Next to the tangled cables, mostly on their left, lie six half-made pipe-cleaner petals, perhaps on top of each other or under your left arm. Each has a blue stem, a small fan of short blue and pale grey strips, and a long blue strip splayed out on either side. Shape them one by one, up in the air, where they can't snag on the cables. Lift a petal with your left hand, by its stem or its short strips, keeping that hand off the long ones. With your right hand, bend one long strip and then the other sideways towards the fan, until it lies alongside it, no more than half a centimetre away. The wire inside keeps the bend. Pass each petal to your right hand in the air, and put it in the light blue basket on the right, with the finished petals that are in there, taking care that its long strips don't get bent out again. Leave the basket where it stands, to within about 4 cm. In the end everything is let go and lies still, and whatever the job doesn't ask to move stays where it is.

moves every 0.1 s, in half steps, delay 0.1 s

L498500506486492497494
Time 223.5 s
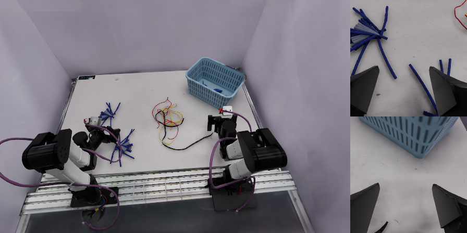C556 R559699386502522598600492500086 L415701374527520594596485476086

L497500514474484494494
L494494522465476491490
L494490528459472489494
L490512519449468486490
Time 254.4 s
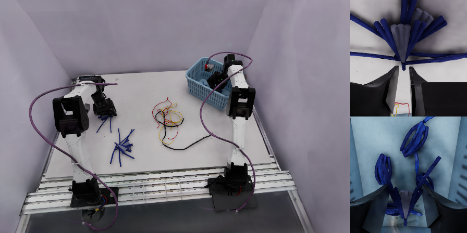C556 R559708444457585531560501580057 L409711402500600498470502595018

L500502500500500500483
L500502500500500500491
R500496500
R500494500
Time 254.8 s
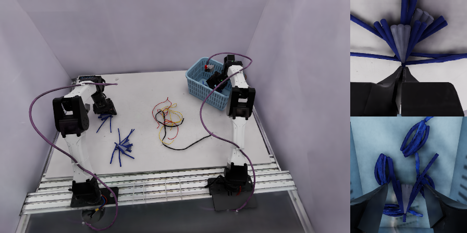C556 R559708443457585531560502580059 L409712402500600498470502595003

R500494500
R502470500506500504500 L500470500502502500497
R502446498509500511500 L500440500502502498497
R504406496514500519500 L504398502515512493497
R506362499524500526500 L507358507525522488497
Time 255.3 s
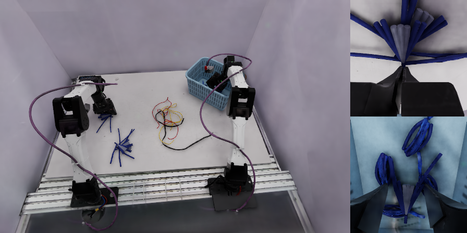C556 R559709442456585530560503580059 L409710402500600498470502595003

R508330501531500533500 L528350500536530483497
R510358497526500528500 L530370502533526487497
R508362497526500530500 L548382498535530485497
R501382492521498532500 L559416493532530483497
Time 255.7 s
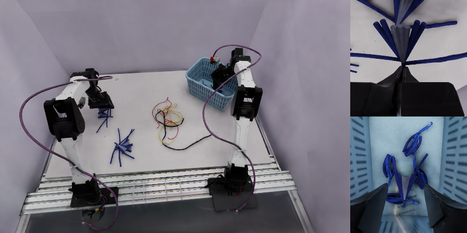C556 R560691443448575539560500580059 L410695402505599509478492597003

R499384492521498534500 L571434492532534481497
R499384492521498532500 L572436500534532483497
R499372490523500534500 L580430507542534483497
R493364485521500538500 L583426511546534482497
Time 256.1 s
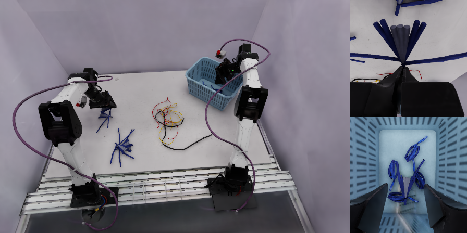C556 R561680443439566544560502580059 L416691399513598516488485598003

R491376483519500536500 L573432510542530483497
R478384472511500539500 L579428513546534482497
R467390461504500545500 L585426513550536480497
R456404450494500548504 L594426506552540476497
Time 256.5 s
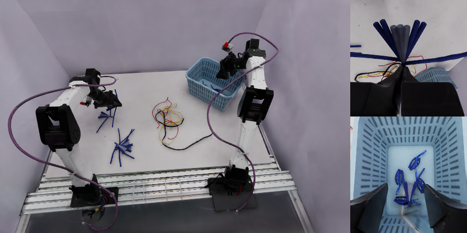C556 R560669441432555549560505580059 L424687399521594526497474597003

R450414446488500549500 L600418508556542475497
R447426443482500547506 L599412510558544475497
R445438443478498544500 L597412512560544475497
R443446443476498544500 L597412510560546475497
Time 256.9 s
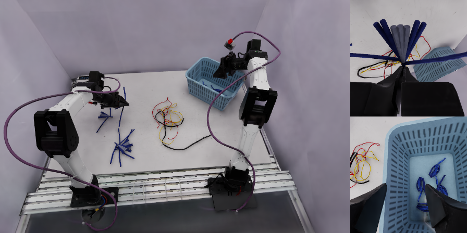C556 R553661433422543546559526577065 L436684397536586537510457590003

R443450443476498542500 L598412506560546473497
R439452443476498542500 L596410504560546473497
R436446445478496542500 L596408502562546473497
R438444447478496542506 L596406500562546473497
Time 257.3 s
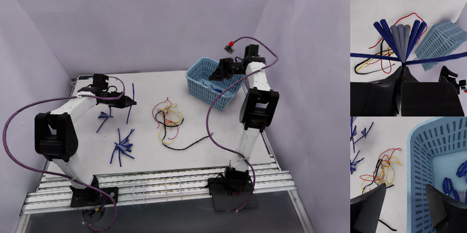C556 R546661425416536541554548569066 L447680397550574545519440578003

R440446447478496542506 L596402498564546473497
R442448447478496542507 L597400496565546471497
R442448449477496540500 L597400492565546471497
R444444451479496540500 L595398490565548471497
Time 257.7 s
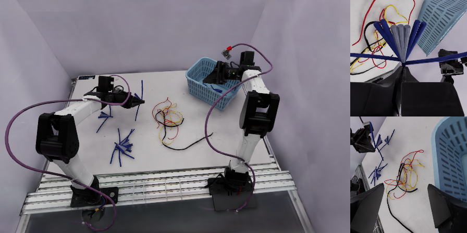C556 R537660417411526537544567559073 L459676397565559547523425562003

R446444453481496541500 L595400488565548471497
R448446452481496539500 L596404486565548471497
R450444456483496537500 L596416484562548473497
R453442460485496535506 L594430482556546475497
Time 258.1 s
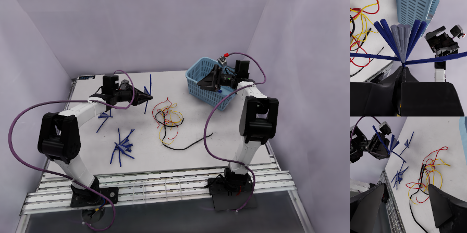C556 R528659409407515535531583546074 L471666397579540546523411539003

R457444460487496531506 L590436481554544476497
R461446463490496529505 L584432481552542476497
R465448463490498527500 L580424483554540476497
R469450465492498525500 L574418484552536476497
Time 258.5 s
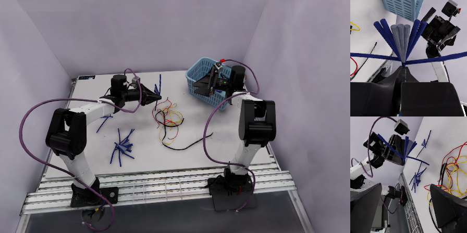C556 R521657403406505532517592536080 L482665395589527538520404521003

R470454469492500523500 L569416486552534478497
R474454476494502520500 L563420485548530480497
R478458478497504518500 L557426485542528481497
R485462487499506514500 L543436486535522485497
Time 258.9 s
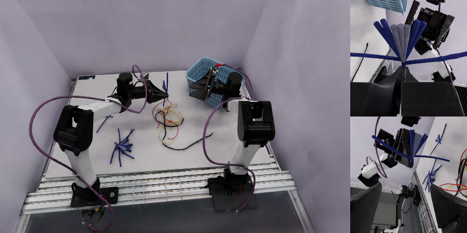C556 R516655397404498529507596528080 L491660395594516530515401505003

R489466491501506512500 L537440485531520487497
R490468495501506512500 L533444485529518486497
R491472493501506510500 L533444487529518486497
R492476497501506508500 L529450484525516488497
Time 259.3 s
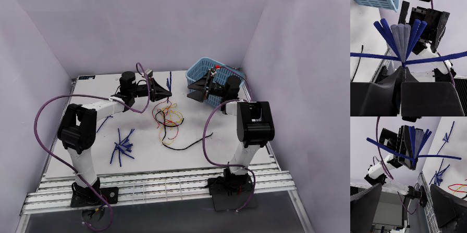C556 R514653395405494529502597524080 L494657395596510526512401497003

R492476497501506508505 L529452484523516490497
R492476497501508508505 L529450484523516490497
R490478495499508510500 L533448487525516488497
R492478495501508510500 L531452487523516490497
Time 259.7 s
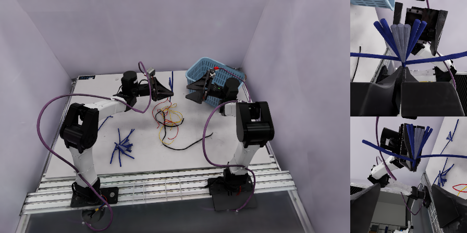C556 R513653393405493529499598522084 L497656394597508523510401493003

R496474500503506508500 L525456486521514490497
R500474504505506506500 L519458486519512492497
R501476506506508504500 L515458487519510492497
R501480508506508502500 L515460487517510491497
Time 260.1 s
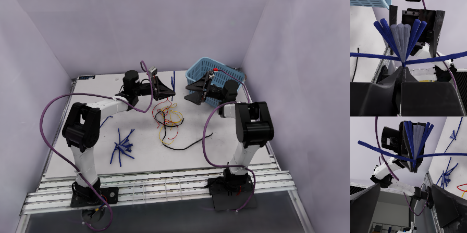C556 R512653392405491529497598520084 L499655394598506521508401490003

R501480508506508502500 L515460487517510491497
R501484506506506502500 L513464489515508493497
R502488504 L509476491508506497497
R500494502 L502490496
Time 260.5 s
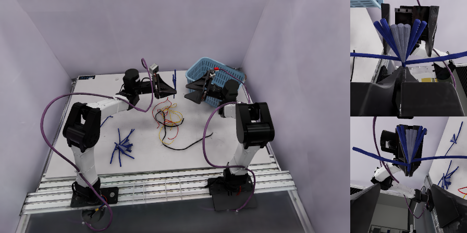C556 R512651393406490532497598522084 L500651393598502517505401484003

R500496502
hold
hold
hold
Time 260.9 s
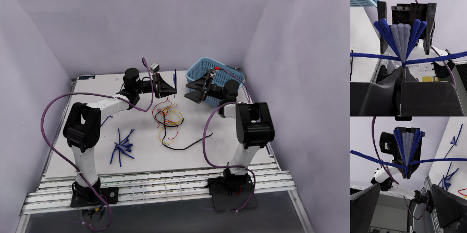C556 R512650393406489533497597523084 L501650393599501516504402482003

hold
hold
hold
hold
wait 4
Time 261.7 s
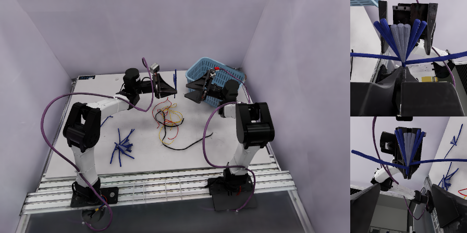C556 R512650393406489533497597523084 L501650393599502516505401484003

hold
hold
R484500497500500500500
R470502496498502502500
R456502494498504502500
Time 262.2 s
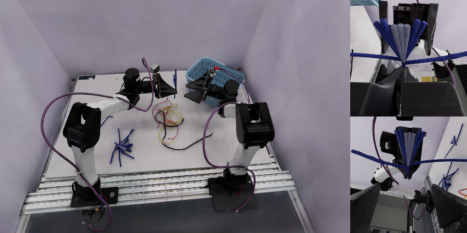C556 R511650393406489532496597523084 L501650393599502516505401484003

R456506498498508502500
R458512502496510500500
R459518507496512500500
R469522513480510496500
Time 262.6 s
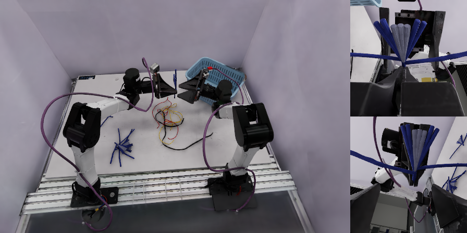C556 R503648391406487531494597524084 L501650393599502516505401484003

R476522522468510493500
R489520531455508490500
R497510536449506490500
R499508536445504489500
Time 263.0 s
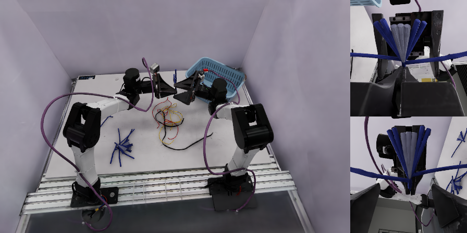C556 R499649392406492534496599512084 L501650393599502516505401484003

R499514532439504489500
R501522530435504491494
R502526528433504490494
R502526524433502490492
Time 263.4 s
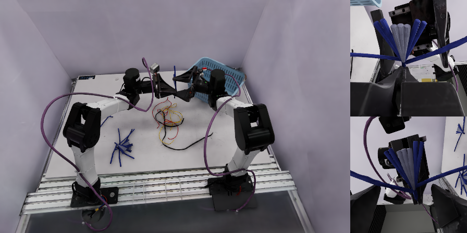C556 R498647396406504535500599489081 L501650393599502516505401484003

R504528524431502490500
R504532518445502491495
R505538514458502493500
R505544508470500496500
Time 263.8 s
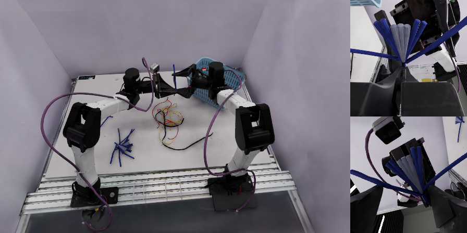C556 R497646399407514534502594467075 L501650393599502516505401484003

R507538511478500496500
R507532511484500497500
R505528510488500497500
R502520518506500500500
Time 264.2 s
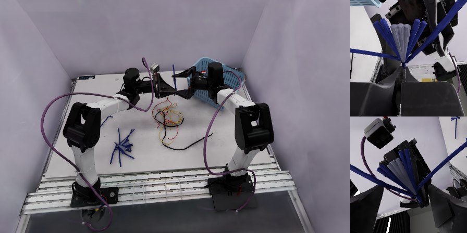C556 R497649399407518533504592460074 L501650393599502516505401484003

R500508524524500504500
R500498530540500505500
R499488532552500506500
R501484534558500507494
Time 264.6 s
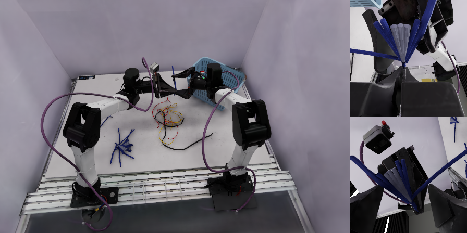C556 R496651402407515533503593465074 L501650393599502517505401484003

R501482534562502507494
R504482526550502504500
R504482526548504504500 L500500496
R506482527544504504500 L502500496
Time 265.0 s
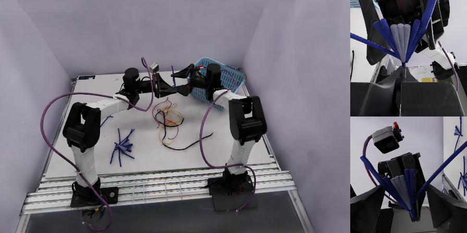C556 R496650406406506533500599484068 L500650393598502518505401484003

R506480529546504504500 L502500496
R506480523538504503500 L502500496
R506480521538506503490
R504480518538506503490
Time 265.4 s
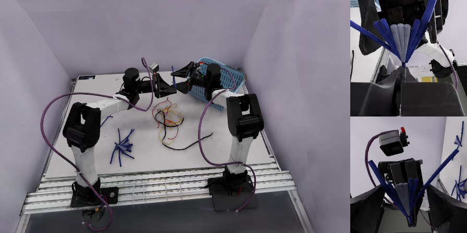C556 R495649409406500534498600497067 L500650393598502517505401484003

R504480522542506503493
R504486522536506503500
R505488516528506502495
R507488513522506502495
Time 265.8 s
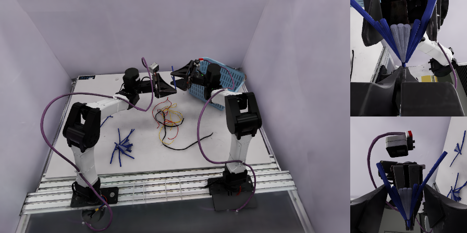C556 R495648411406494533497600509058 L500650393599502517505401484003

R507490509516506499500
R507494509514506499500
R507494509512506499500
R507494509512504499500
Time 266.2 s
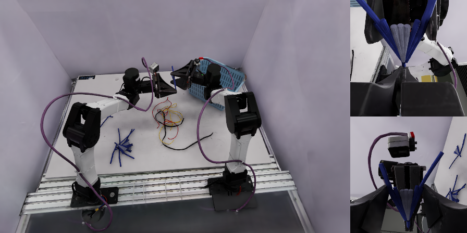C556 R495647411406493533496599512054 L500650393599502517505401484003

R505494508510504501491
R505494508508504501491
R505496508506504500493
R505498506504504500494
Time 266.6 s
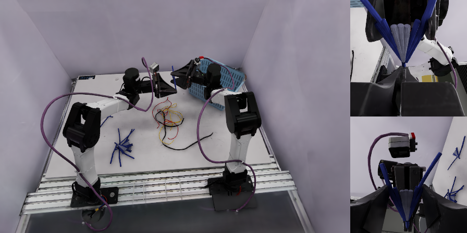C556 R495647411406492533497599515051 L501650393599502517505402483003

R503498506504504500495
R503498506502504500495
R503498506502504500505
R503500506
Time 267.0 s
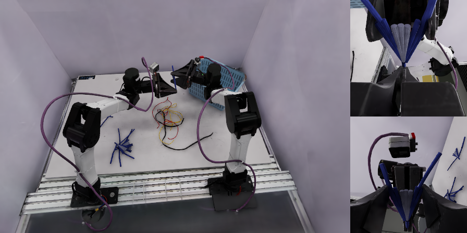C556 R495647411406491533497599517051 L501650393598502517505402482003

R503500506
R503500506
R501500506
R501500506
R502500504
R502500504
R502500504
R502500504
R502500504
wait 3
L498502498
L498502498
hold
L498502498
L498502498
L498502498
hold
L500502496
L500502496500502500518
L500502498500502500518
L500502498500502500516
R490502479498488500500 L499500508504494498500
